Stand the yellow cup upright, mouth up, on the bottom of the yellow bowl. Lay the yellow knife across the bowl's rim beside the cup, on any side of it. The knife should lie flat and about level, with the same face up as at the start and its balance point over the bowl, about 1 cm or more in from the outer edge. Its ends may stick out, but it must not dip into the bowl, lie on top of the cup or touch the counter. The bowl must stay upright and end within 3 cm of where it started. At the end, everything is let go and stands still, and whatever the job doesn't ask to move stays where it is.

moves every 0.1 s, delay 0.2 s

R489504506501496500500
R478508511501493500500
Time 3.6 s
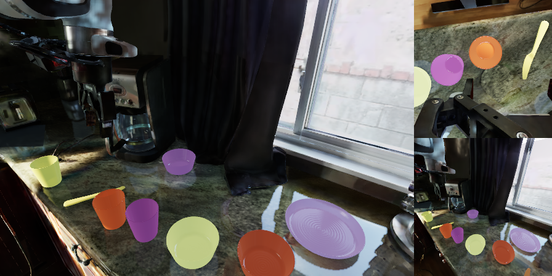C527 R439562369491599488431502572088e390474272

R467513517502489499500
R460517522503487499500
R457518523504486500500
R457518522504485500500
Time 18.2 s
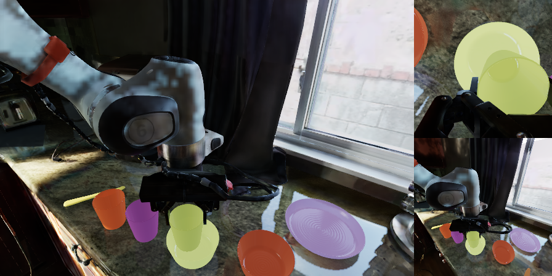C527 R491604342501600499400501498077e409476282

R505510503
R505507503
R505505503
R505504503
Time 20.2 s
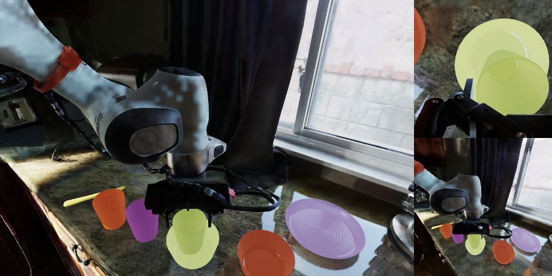C527 R492608343500600500400500499088e412476285

R500499499
R500499498
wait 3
R500486499
R500473499
R488460504500507500500
R474450509501513500500
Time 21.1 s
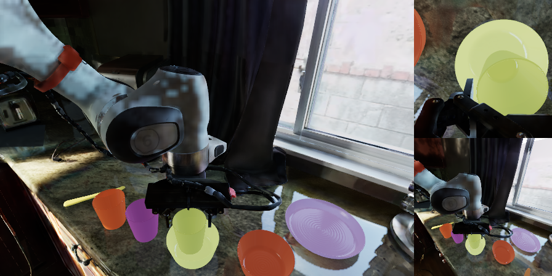C527 R493607342500600499400500499088e411476285

R461458514501516499463
R452470516501516499463
R448484516501515499466
R458495509501511499476
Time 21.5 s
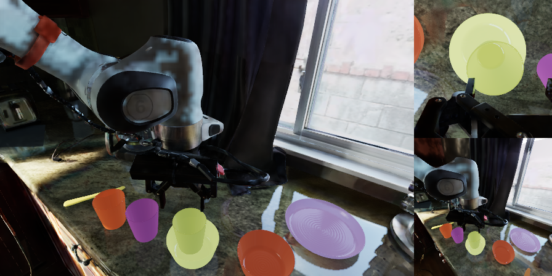C527 R488595346499600499401499511080e406475280

R458499508501511499487
R456500509501512499500
R451500513501514499500
R460499510502510499500
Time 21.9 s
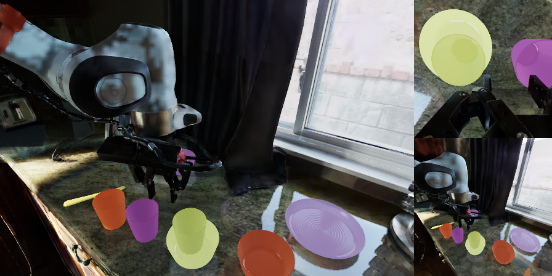C527 R476593350499600499403500525051e400474276

R458499510502510499500
R456499511503512500500
R450499514503514500500
R458499511503511501500
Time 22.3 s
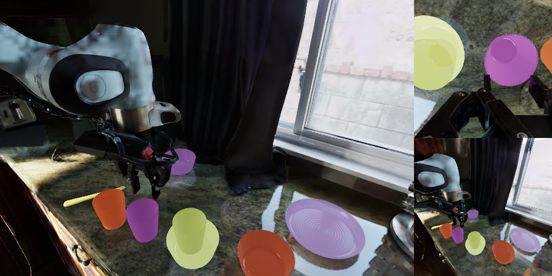C527 R466593354500600497407501536051e396474274

R456499512503512501500
R454499512503513501500
R449500515503515501500
R457500511503511501500
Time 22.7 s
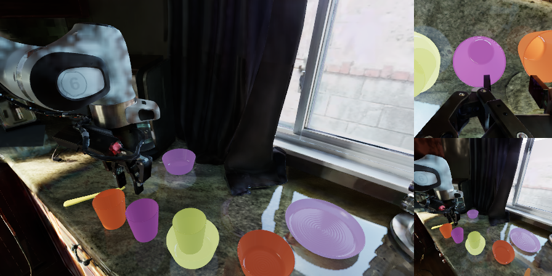C527 R455593359501600497412502547051e393474272

R456499510503511501500
R455499511503513502500
R450499513503515502500
R459499509503511502500
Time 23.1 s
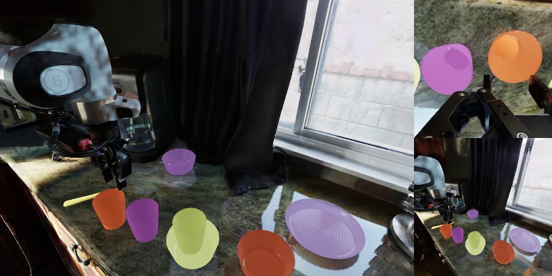C527 R444593363502600497418503557051e390474271

R458500509503512502500
R456500509503513502500
R451500512502515502500
R459500508502511501500
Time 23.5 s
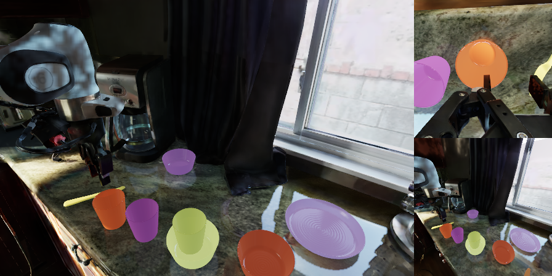C527 R433593368501600498426502567051e388475271

R459500509502512501500
R457500511502513502500
R452501514502515502500
R462500511502511502500
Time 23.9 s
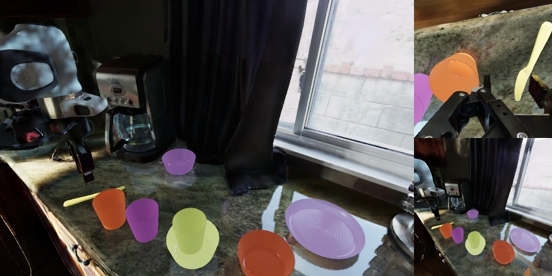C527 R422593371502600498434503575051e386475271

R463509512503512502500
R465518513503514502500
R462526516503515503500
R467538514502512503500
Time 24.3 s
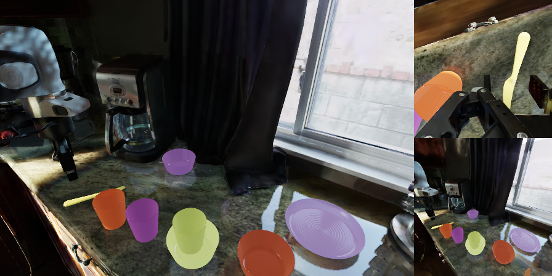C527 R412594374503600498444503583051e385475272

R474547511502509503500
R482550507502507503500
R490539504502505502500
R497534502502503501500
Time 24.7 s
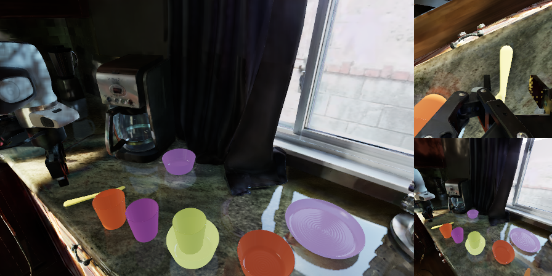C527 R402605378501600499455502589051e387475279

R501529502
R502527501
R501522500
R500520499
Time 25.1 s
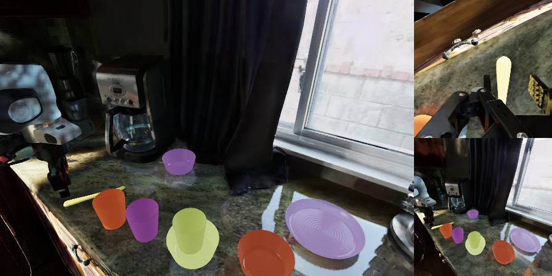C527 R401612378500600499457501590051e391475286

R500517499
R500516499
R501513499
R501513499
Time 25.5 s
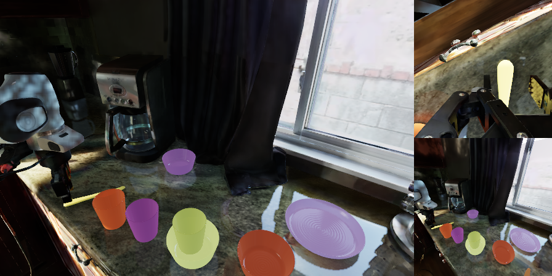C527 R401617378500600499457501590051e394476290

R501513499
R500513498
R500512498
R500510498
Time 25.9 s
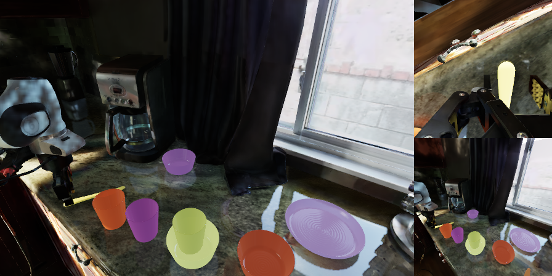C527 R401620379500600499457501590051e395476292

R500507498
R500505498
R500504498
R500503498
